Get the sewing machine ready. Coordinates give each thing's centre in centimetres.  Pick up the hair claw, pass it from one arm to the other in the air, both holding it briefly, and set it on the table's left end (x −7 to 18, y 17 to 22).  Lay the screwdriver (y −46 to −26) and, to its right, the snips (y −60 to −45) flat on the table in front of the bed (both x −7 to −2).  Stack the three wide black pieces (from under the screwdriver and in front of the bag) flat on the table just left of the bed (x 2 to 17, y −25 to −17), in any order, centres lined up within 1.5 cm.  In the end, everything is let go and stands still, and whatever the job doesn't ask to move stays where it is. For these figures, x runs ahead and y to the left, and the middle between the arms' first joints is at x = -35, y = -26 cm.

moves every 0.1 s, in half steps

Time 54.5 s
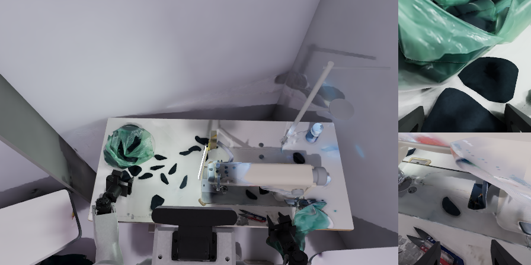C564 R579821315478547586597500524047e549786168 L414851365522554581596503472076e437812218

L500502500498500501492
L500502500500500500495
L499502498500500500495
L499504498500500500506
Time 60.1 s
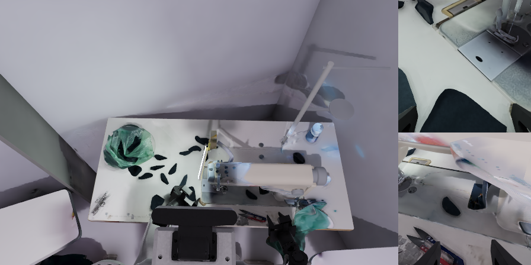C564 R579821315478547586597500524047e549786168 L494850345553555564575503434089e444808204

L478454500500494500500
L453454512500486500500
L434472523498478501500
L430490524496476502500
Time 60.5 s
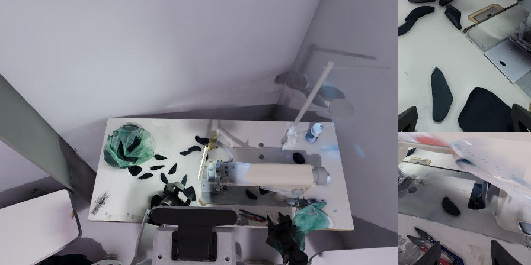C564 R579821315478547586597500524047e549786168 L485844348546557569582503443089e445808203

L438488523496476500500
L436486524497474499500
L437486526498476501500e503502507
L434490524498476501500e496504510
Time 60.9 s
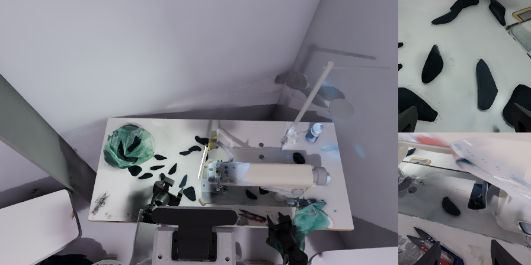C564 R579821315478547586597500524047e549786168 L473843352534559573591501458089e450808203

L433492525496478502500
L429494527497476503500
L432490530498476501500
L437494530497476499500e509508522
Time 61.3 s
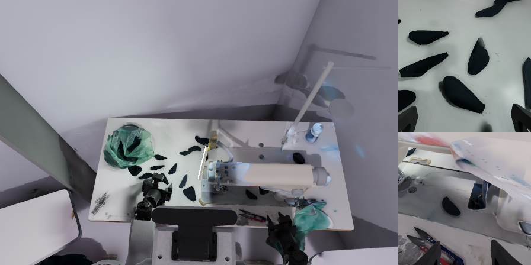C564 R579821315478547586597500524047e549786168 L459843356521562576596501473089e451809206

L440496527497476499500e503508523
L433500527499476503500
L424504526497474503500
L433506525496476502500
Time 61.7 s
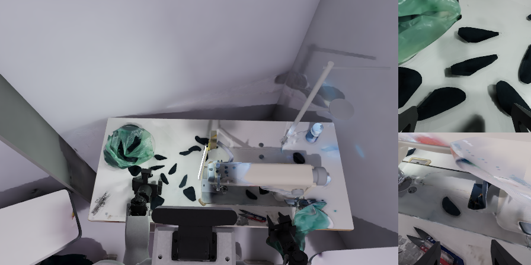C564 R579821315478547586597500524047e549786168 L444844361506564576599503490089e453811211

L444504527497478499500e502510532
L445504524497480499500e492510529
L450506520498484501500
L453504517499484503500
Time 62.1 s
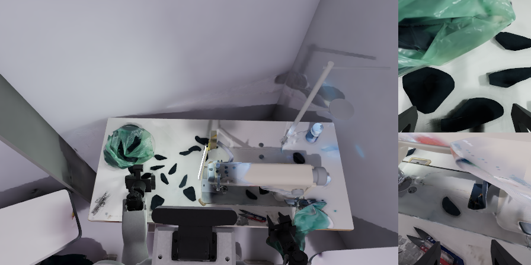C564 R579821315478547586597500524047e549786168 L434845365496566575600503503089e453812216

L472502511498490501500
L482502509500492500500e480504510
L480500510500492500500e473504507
L477502507
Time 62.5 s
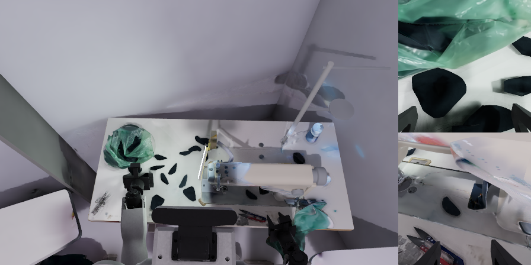C564 R579821315478547586597500524047e549786168 L432846367493567574600502508089e452813219

L473500507499494503500
L477500507501492502500
L481500508500494500500e486502508
L483500507500494500500e479502506
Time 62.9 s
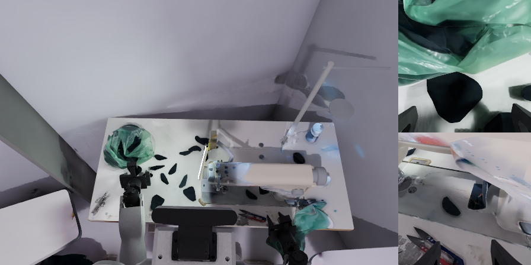C564 R579821315478547586597500524047e549786168 L428847368489567573599502513089e451813220

L485500506
L487498505
L494498502
L496498502
L496498502
hold
L499502503500488500495
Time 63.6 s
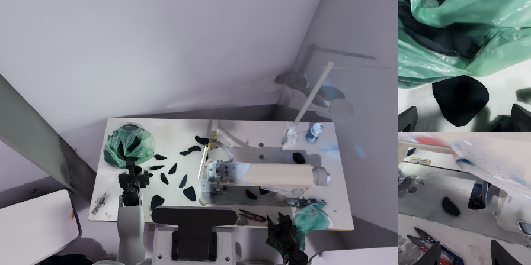C564 R579821315478547586597500524047e549786168 L426847368486567573599504515088e450814221

L500504504500478500495
L509508507501476497492
L517510510501480497492e533500517
L505508511500486500492e492504512
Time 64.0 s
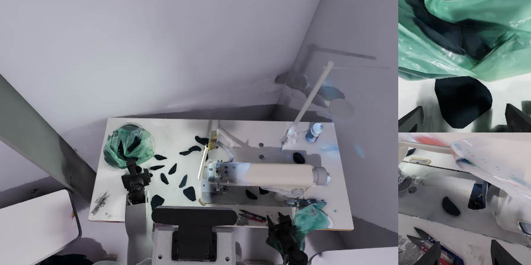C564 R579821315478547586597500524047e549786168 L428849369476568570595502530076e459814224

L499506513500498500494
L481502512
L487504510
L494508511e464504506
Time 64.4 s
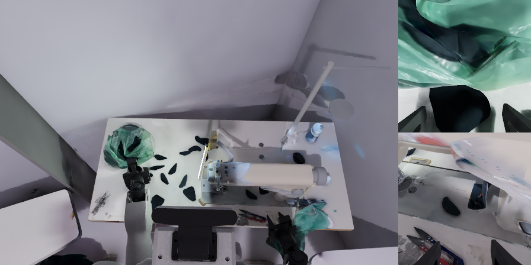C564 R579821315478547586597500524047e549786168 L426850371476567570595503531072e456814226

L495506509e456504503
L493506505
L489508500
L498512501
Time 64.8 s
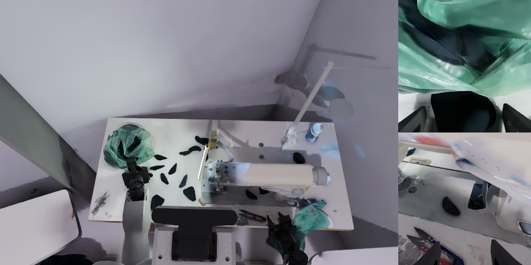C564 R579821315478547586597500524047e549786168 L425851372475567570595504530072e450815226

L500514500e473500496
L499516498e466500496
L500500500500500500500
L500500500
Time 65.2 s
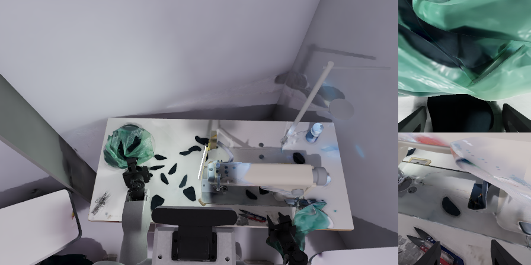C564 R579821315478547586597500524047e549786168 L425851373475566571595503531072e446815226

hold
hold
hold
hold
L499504498500502500495
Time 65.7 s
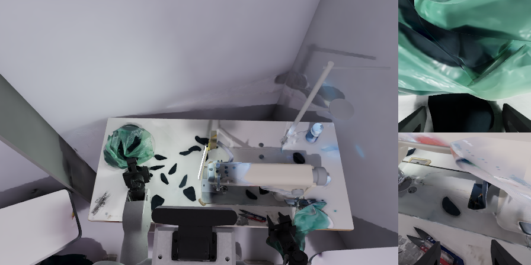C564 R579821315478547586597500524047e549786168 L425851373475566571595503531070e447815226

L497506497500502500495
L497504497500500500492
L500502500500500500492
L501502502500500500492e487500501
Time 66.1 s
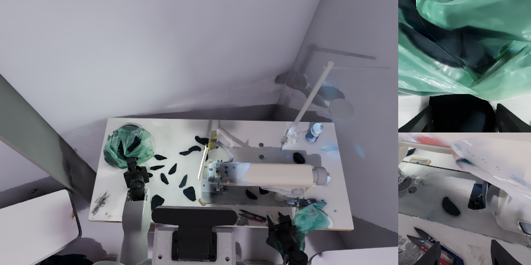C564 R579821315478547586597500524047e549786168 L425851373474566571595503532059e447815226

L500502500500502500492e487500499
L503502501500502500492
L502502499500500500492
L500500500500500500492
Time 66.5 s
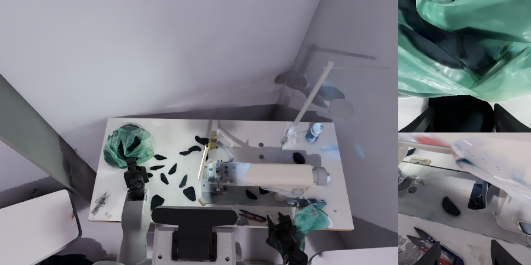C564 R579821315478547586597500524047e549786168 L425851373474566571595503531055e446815226

L500502500500500500492
L500500500500500500495
L500500500500500500506
hold
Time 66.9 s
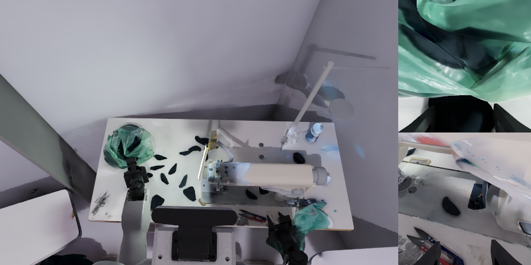C564 R579821315478547586597500524047e549786168 L425851373474566571595504531055e446815225

L509486475
L518474449
L515476457
L533482465500510500500e473490459
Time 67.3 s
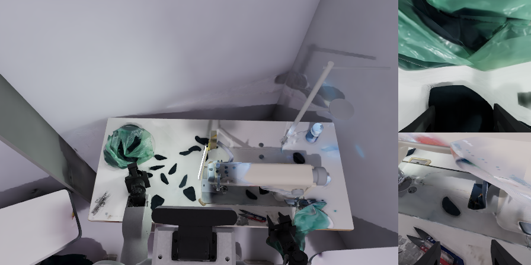C564 R579821315478547586597500524047e549786168 L428849366476567571595503530055e446813219

L549482465500520500500e450486457
L550470469503524501500
L542476470502524504500
L555484471499528503500
